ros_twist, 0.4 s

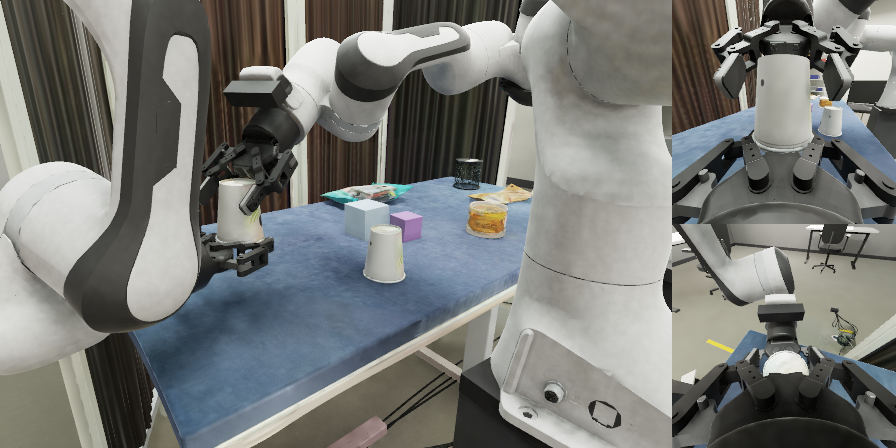R 363 478 160, -32 72 -62, 91 42 1, 79. L 383 440 88, 46 -88 -8, -89 -46 0, 61. Camera -152 632 302, 79 -52 -32, -55 -84 0

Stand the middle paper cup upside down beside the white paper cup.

right_twist: {linear: {x: 0.000, y: -0.001, z: -0.001}, angular: {x: 0.00, y: 0.00, z: 0.00}}
right_gripper: {position: 0.079}
left_twist: {linear: {x: 0.000, y: 0.000, z: 0.000}, angular: {x: 0.00, y: 0.00, z: 0.00}}
left_gripper: {position: 0.061}
